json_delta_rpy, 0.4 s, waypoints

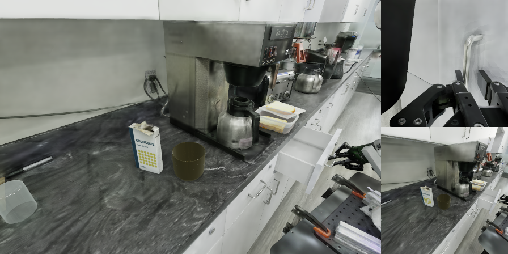R 277 -287 -125, 69 16 -70, 68 17 71, 26. Camera 53 634 438, 75 -46 -48, -53 -85 -1

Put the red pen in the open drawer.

{"arm": {"position": {"x": -17.6, "y": -4.2, "z": 16.0}, "rotation": {"roll": -0.1, "pitch": 0.2, "yaw": -0.3}}}
